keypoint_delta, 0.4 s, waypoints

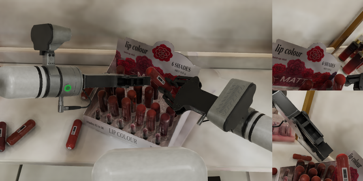R 68 621 534, -72 23 66, 58 -32 75, 21. L 4 587 523, 81 43 40, 58 -55 -60, 42. Camera 722, 0 77 64, 100 0 0

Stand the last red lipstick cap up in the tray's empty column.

R495500504503491506490498490 L497503501504491494502499499
